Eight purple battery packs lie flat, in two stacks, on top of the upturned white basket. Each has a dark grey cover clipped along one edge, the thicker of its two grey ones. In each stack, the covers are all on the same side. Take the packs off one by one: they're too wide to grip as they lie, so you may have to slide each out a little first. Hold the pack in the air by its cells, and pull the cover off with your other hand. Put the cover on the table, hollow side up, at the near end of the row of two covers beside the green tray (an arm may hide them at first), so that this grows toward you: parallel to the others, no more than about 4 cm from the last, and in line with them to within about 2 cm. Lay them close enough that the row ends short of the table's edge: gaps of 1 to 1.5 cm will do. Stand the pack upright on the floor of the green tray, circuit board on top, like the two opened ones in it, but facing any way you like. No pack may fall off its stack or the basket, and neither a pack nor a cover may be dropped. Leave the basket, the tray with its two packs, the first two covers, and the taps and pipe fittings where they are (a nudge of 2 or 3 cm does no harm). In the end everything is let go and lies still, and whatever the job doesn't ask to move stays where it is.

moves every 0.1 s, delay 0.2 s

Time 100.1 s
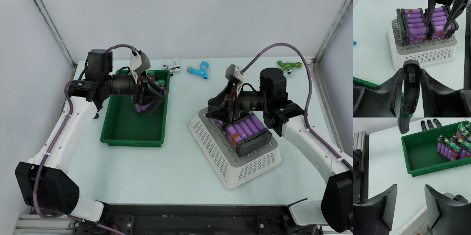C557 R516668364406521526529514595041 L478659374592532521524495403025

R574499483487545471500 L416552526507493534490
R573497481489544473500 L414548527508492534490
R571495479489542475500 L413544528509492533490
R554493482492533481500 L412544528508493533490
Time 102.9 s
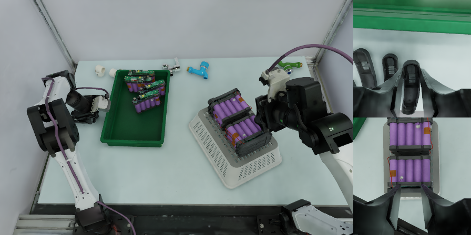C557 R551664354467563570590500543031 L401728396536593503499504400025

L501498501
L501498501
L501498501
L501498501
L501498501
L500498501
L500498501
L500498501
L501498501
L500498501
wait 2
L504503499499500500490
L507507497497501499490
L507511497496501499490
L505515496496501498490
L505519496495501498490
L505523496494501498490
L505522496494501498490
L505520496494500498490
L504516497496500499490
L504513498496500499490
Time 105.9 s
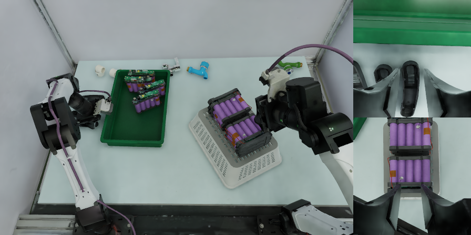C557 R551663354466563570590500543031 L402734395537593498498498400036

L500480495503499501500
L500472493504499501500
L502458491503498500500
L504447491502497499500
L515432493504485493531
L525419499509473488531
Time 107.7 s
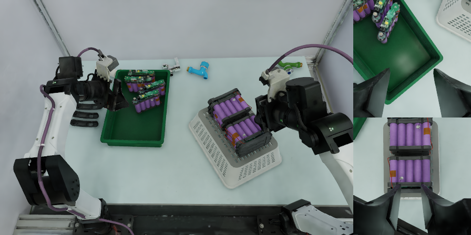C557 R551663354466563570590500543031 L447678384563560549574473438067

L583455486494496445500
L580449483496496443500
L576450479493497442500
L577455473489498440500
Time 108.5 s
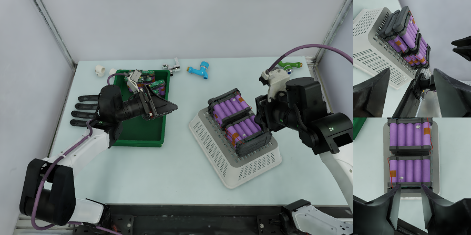C557 R551663354466563570590500543031 L490676372590511543529412463067

L546525501473501478500
L534510509485498488500
L516486513498495492500
L507472514506495493500
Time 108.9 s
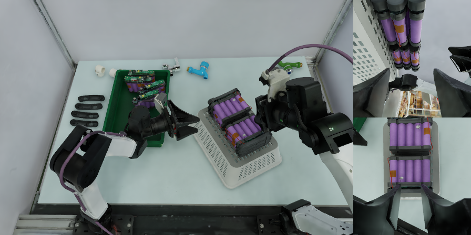C557 R551663354466563570590500543031 L508694367594509534508400503067

L502473513508495493500
L500478509508496495500
L500478508508497495500
L500479507508497495500
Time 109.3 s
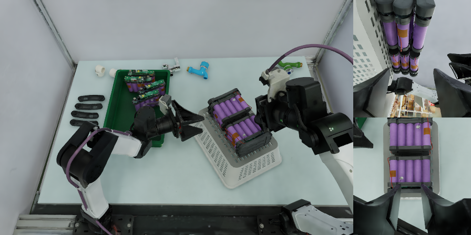C557 R551663354466563570590500543031 L511694368593508536506401509067

L500480506508497495500
L499483504507498496500
L499488502505499498500
L500492501
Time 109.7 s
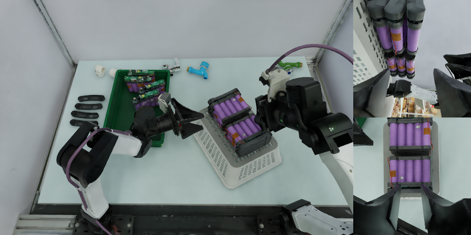C557 R551663354466563570590500543031 L511692370593504538503400505067

L500495500
L499497500
L499498499
hold
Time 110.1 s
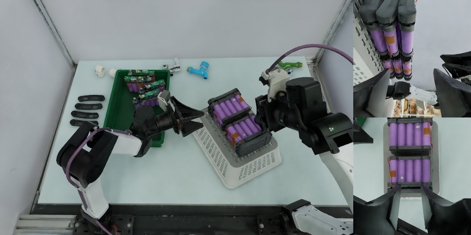C557 R551663354466563570590500543031 L511690370592502538501400502067

hold
L499502499
L500504500
L500504499
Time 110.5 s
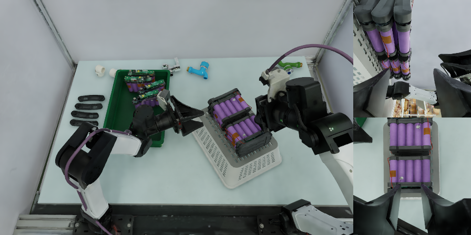C557 R551663354466563570590500543031 L511688370592501538501400501067

L500504499
L500504499
L500504500
L500503500
L500503500
L500502500
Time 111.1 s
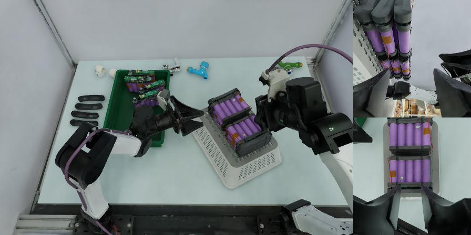C557 R551663354466563570590500543031 L511689370592501538501400500067

hold
hold
hold
hold
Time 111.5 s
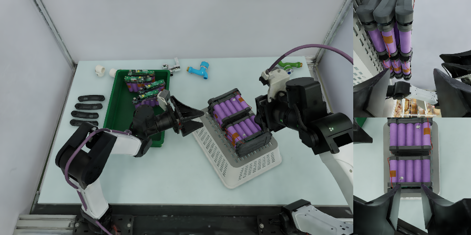C557 R551663354466563570590500543031 L511689370592502538502400501067

R500505512499498499470 L506502504
R499510525497496498470 L512503507501499500500
R501520544493495496480 L519504510
R503526558491495495500 L524507512501499501500
R505533565488494493500 L522511511
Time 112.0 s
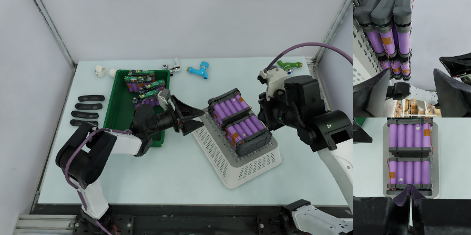C557 R551665357466564569590499544000 L512688371592501538501400500067

R506536566487493493500 L519512511501499501500
R506530564489493494500 L515515509
R507528564490494494500 L514517508499500501500
R502532547493496496500 L510513505
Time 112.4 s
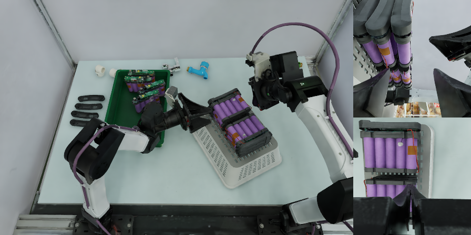C557 R552676378470576557589499547000 L518689373592501538502400499067

R498536530495497498500 L507506504
R496536507496498499500 L504502502
R494533499 L504501502
R492529490496500500500 L503501502
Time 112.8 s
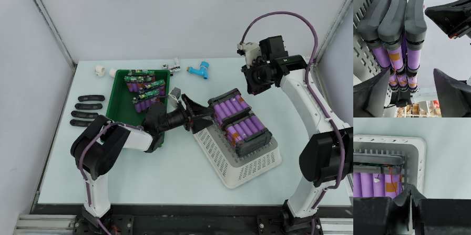C557 R552685395472581552587498549000 L520693375593503538503400501067

R488522483495500500500 L503501502
R484509482497500500500 L503501501
R483504482 L502501501
R485502481
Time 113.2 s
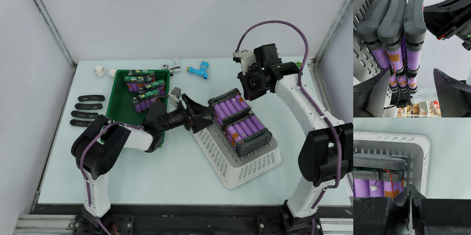C557 R549693393472582549586499551000 L521693375592503538503400500067

R485499480
R488500482
R493501484497501501500
R499503488497501501500
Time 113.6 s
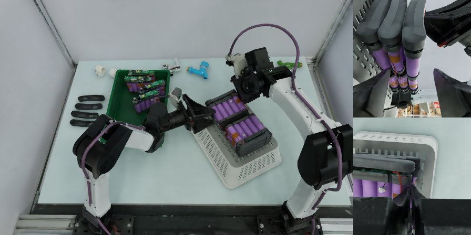C557 R544693391473582550586498551000 L521693375592502538502400499067

R502503489497501501500
R506492488496501501500
R510481486494501500500
R509461480500501504540
R506443476508502508540
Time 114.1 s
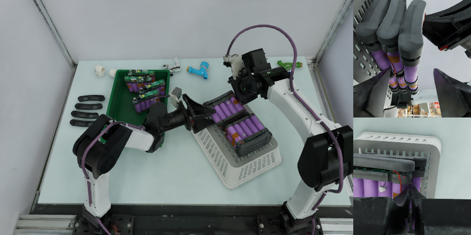C557 R543693390473582550586498551000 L521693375592502538502400499067

R502438462515502511540
R497436451519502514513
R497453449515501512509
R493467456512500510500
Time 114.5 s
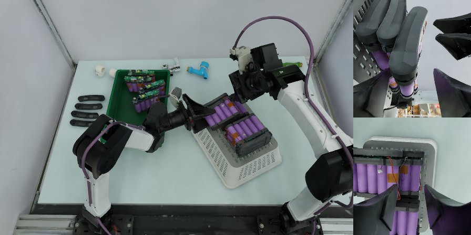C557 R544677384469575559587498549044 L521693375592502538502400499067

R494487477505500506500
R496504491
R499510501
R500512502497501500500
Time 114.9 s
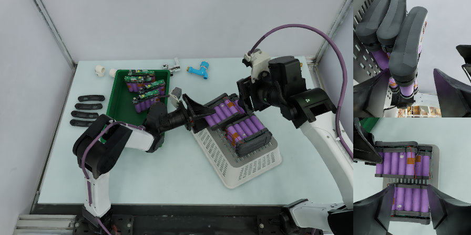C557 R543663370462561569587499549050 L521693375592502538502400499067

R500511503
R500511503
R500508502
R500505502
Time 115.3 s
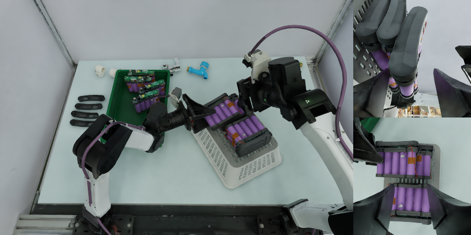C557 R543664370462562569587500549050 L521693375592502538502400499067

hold
hold
hold
L500502500500500500460
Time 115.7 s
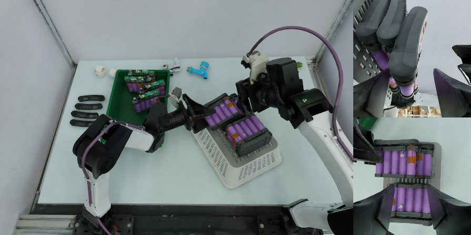C557 R543666370462563568587500549050 L521693375592502538502400499067

L500504500500500500460
L500505500500500500460
L500505499500500500470
L498491498501500498475
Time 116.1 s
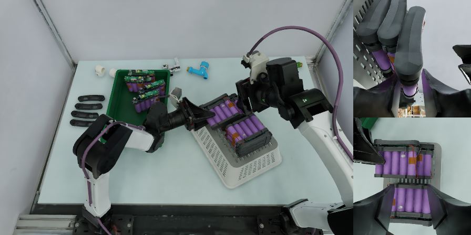C557 R543665371462563568587500549050 L521694375592502538502400500027

L495479496501500497478
L492468494502500495478
L490456492502501494478
L479445485504501494490
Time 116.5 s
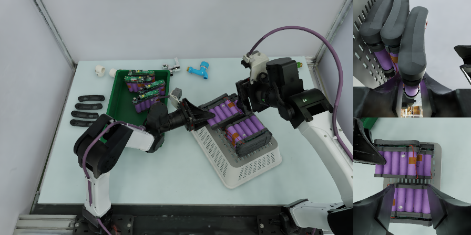C557 R543666371462563568587500549050 L521694375592503538503400501022

L467436479507501494490
R499495496496505504522 L463437481524501503490
R499491492492510508522 L465442487540501511490
R497483490489514512517 L476453495554501519490
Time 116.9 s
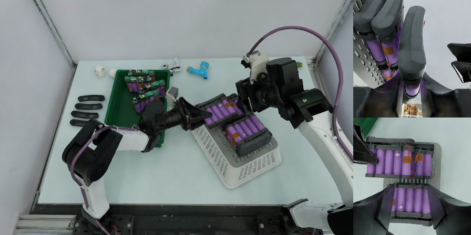C557 R543666370462563568588500548053 L516688373592506539505400503022

R497475490488516513500 L483465499559500524490
R496470490489517515500 L490469505562500526490
R495472489488518515500 L492463509565500526490
R491475489487519516500 L493455512569500524490
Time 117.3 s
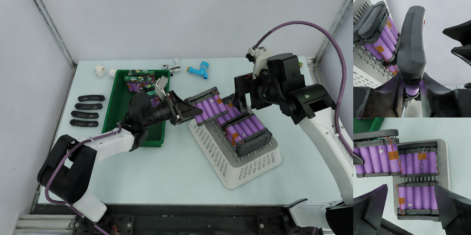C557 R542661370463564567592513538072 L509680371591509541524408467021

R488477490487520517500 L494449513571500523490
R483480492487520517500 L494447514573500522490
R482483494487521517500 L497448513573501522490
R479485496488521517500 L498449512573502522490
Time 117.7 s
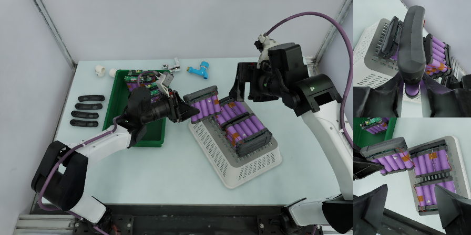C557 R538653369463564568593531521072 L506680375589514544544445429021

R478487498488520517500 L498448513573502522490
R477489499489520517500 L498447513574502521490
R477490500489520517500 L497445512574503520490
R474491503489522519500 L497447511574503520490
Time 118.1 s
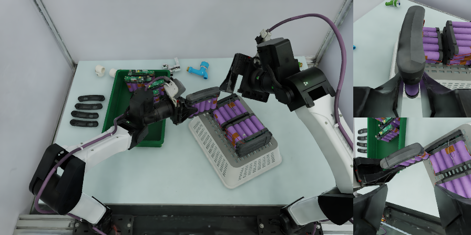C557 R531650369464565567588548501072 L506681377588515545546502411021

R472492504488523521500 L497449509574504520490
R472499509487525524500 L497454507570504518490
R474505514487527527500 L498460505566503517490
R484514514488524522500 L498468503552503512490
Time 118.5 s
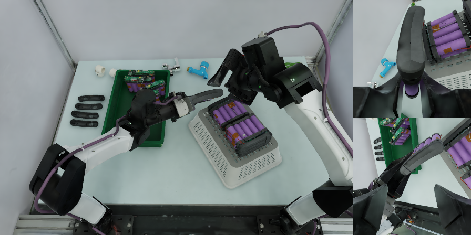C557 R521649370464567565574563477072 L505679382588513546529563428021

R491524511489519516500 L500474502541503508490
R496516507493512509500 L501475501529502503490
R499504505498508506500 L502473500522502499490
R500493503502504504500 L502470499518501496490
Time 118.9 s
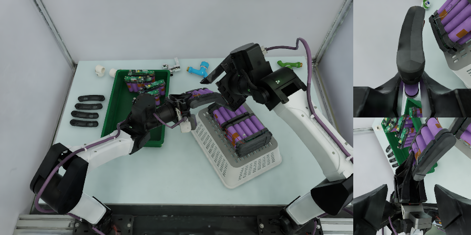C557 R517656373465570563558569456072 L504679383588513547515585449021

R500492502502503502500 L502468498516501494490
R502494501 L502469498515501493490
R502494500 L502469498514501493490
R502494500 L502470498513501493490
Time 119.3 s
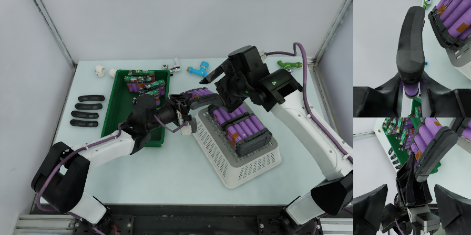C557 R516657374465569563553570452072 L504680383587513547511588454021

R502495499 L501471498511501493490
R501495499 L501474499509501494490
R501495498 L500478499507500495490
R500495498 L500481499506500496490
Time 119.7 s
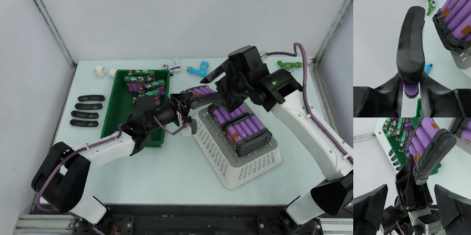C557 R517657374466569564553570452072 L504677383588509547512590459021

R500495498 L500485499504500497490
R500496498 L499489498503500498490
R500497497 L499493499
R500500498 L499497499
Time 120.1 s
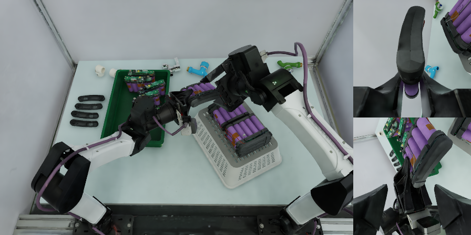C557 R517656374467569565552571452072 L505674383588504547515592464021

R500501498
R501502499 L500504500
R501502499 L500505500
R501502500 L500504500
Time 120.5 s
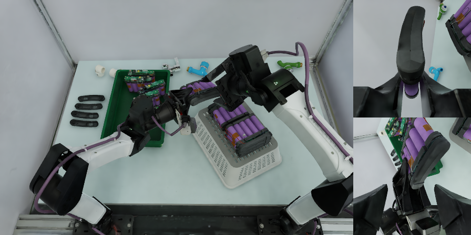C557 R517656374466568565552571453072 L504671383588502547517592466021

L500504500
L500504500
L500504500
L500504500
L500504500
L500504500
L500503500
L500503501
hold
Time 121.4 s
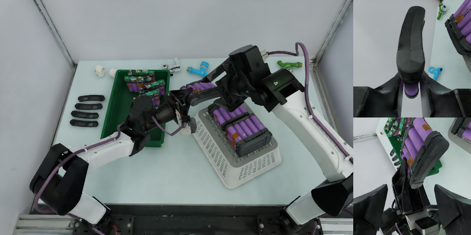C557 R517656374466569565552571452072 L504672383588502547516592465021

hold
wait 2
R491497498503493508500
R483493497506488517500
R480496493509481525500
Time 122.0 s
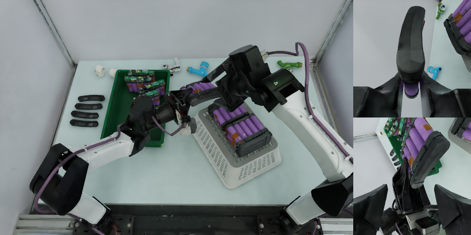C557 R517656374466568565553571453072 L504672383588503547516592465021

R480496491510478531500
R482498490511477533500
R481499488511477534500
R484501489509480529500
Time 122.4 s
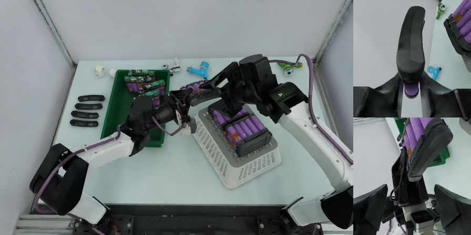C557 R514660370446559560544580460072 L504672383588503547516592465021

R487502491506484525500
R489500501504490516500
R491502509503496510500
R490502516502498506500
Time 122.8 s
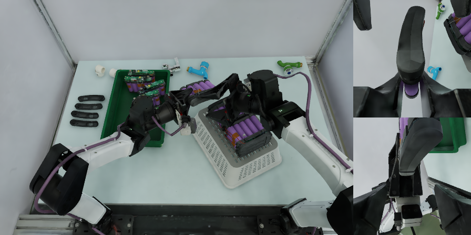C557 R512666367424542551529590469072 L504672383588503547516592465021

R490508520500500503500
R489512521
R489509521
R491500516501500503500
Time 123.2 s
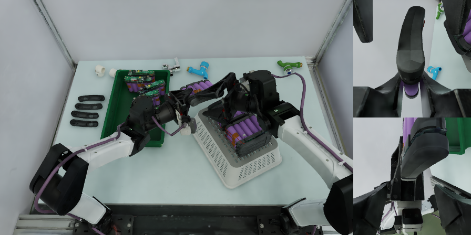C557 R510669371423540550528591469072 L504672383588503547516592465021

R494495511502500504500
R496492507502500504500
R496492506502500503500
R496493505502500503476
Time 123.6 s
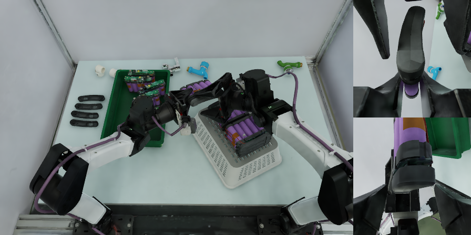C557 R508671373423541549528591468072 L504672383588503547516592465021

R496493505502500503476
R497494505501500503482
R497495504
R498497503
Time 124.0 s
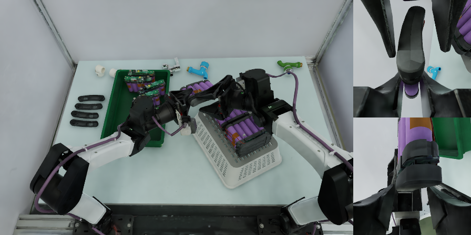C557 R508670374423540550527591469049 L504673383588503547516592465021

R498498501
hold
R499500499500499500460
R500500499500500500460
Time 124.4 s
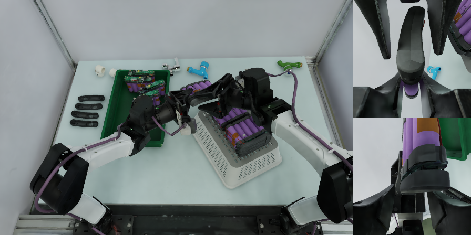C557 R507669375422538550525592470049 L504673383588503547516592465021

R500501499500500500462
R501503499501499498475
R501503499501499498475
R501503499501499498475
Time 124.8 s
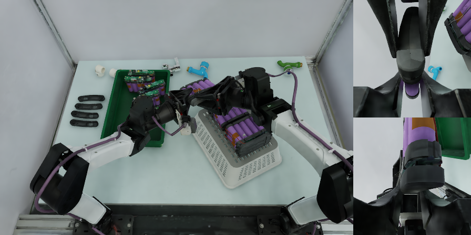C557 R507668375422537550524592469026 L504672383588502547516592465022

R503502495 L499501501
R505501490 L498502504499499500490
R508499483500499498490 L496504508499498501490
R511497476 L495506511498497501490
R515495468 L492509517498495502490
R518493463498499498490 L488513523496492503490
R519491460498499498490 L482516532495488504490
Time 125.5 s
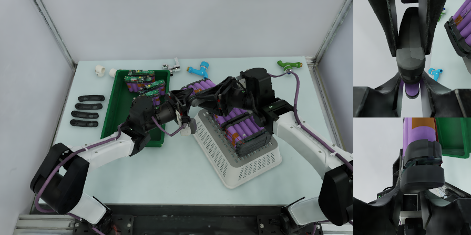C557 R508667373422537550524592469026 L505671382590501544516593466022

R519491456497497498490 L474522540494483505490
R519493458496498499490 L474522539494483505490
R519501462493500498490 L481510532497487503490
R520507464491501498490 L485500528500489502490
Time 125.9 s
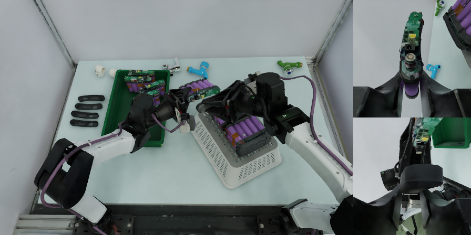C557 R513659362421534551525594475026 L501678389586507551515591462021

R520506464491501498490 L486494528501490501490
R520502466493501499490 L486495528501491501490
R518500468494501499490 L485500527499491501490
R508501482505497499490 L480505518489495498490
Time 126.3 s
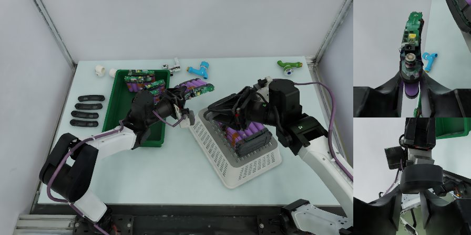C557 R518656353421535551525593475026 L499681394583510555515591461021

R498503496515494499490 L475509508479499495490
R487509508528489499490 L463509501468502490490
R480511514537486498490 L456506495459505485490
R476512515544483498490 L451498490456506481490
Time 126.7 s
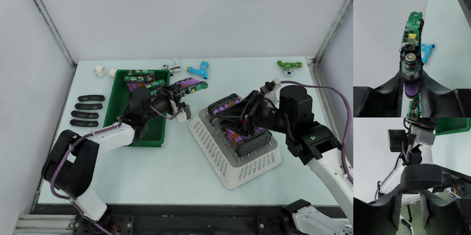C557 R520653348420531551526595485026 L493686399580516558517586452021

R473509514548480498490 L450490487455507478490
R472509512550479499490 L452488483454508477490
R472509510550479499490 L455491479452510477490
R473511509550479498490 L456496477451510477490
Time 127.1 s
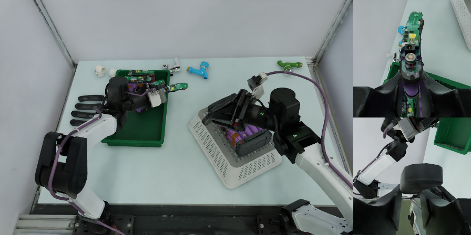C557 R514660354413517546530593522026 L475690401582526552529559425021

R474512507550478498490 L458505476449511477490
R476514508550478498490 L463512484456508481490
R477517508548478498490 L467512490464506484490
R478517509548478498490 L485507485475506488490
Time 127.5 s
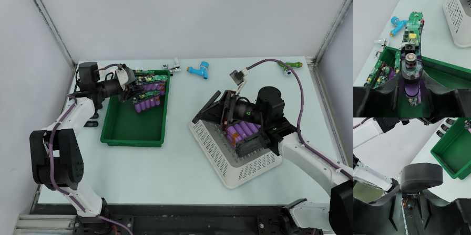C557 R506666359405504532524573564026 L457685404586527543536527411021

R478513510548478498490 L499499480483508489490
R479509512547478499490 L509495475487508490490
R480509513545479499490 L512493476489508489490
R483509512535484499490 L512493479491507490490
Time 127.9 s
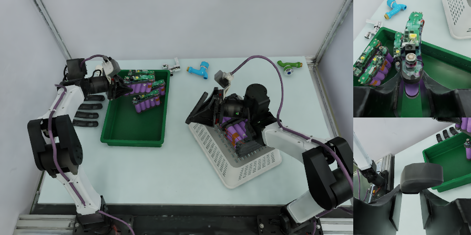C557 R500675364401500512511539591026 L447689407586531540539509408021

R486509511525488498490 L511493480491507490490
R491505504514493499490 L510493481492506491490
R495503500506496499490 L509494484493505492490
R497505496499498498490 L508496487494504493490
